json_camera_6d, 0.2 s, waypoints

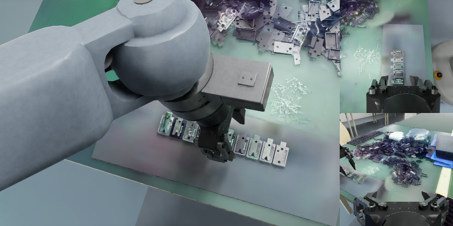R 365 159 484, -12 -60 79, 98 -21 -2, 103. L 98 38 670, 37 34 86, -29 93 -25, 54. Camera 697, -7 -27 -96
{"right": {"position": [0.365, 0.159, 0.484], "rotation": [-0.178, -0.768, -0.615, 0.977, -0.213, -0.016], "gripper": 0.103}, "left": {"position": [0.098, 0.038, 0.670], "rotation": [0.886, 0.157, -0.437, -0.286, 0.926, -0.247], "gripper": 0.054}}

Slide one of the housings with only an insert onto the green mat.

{"right": {"position": [0.365, 0.159, 0.484], "rotation": [-0.178, -0.768, -0.615, 0.977, -0.213, -0.016], "gripper": 0.103}, "left": {"position": [0.111, 0.040, 0.671], "rotation": [0.888, 0.153, -0.433, -0.281, 0.927, -0.249], "gripper": 0.054}}
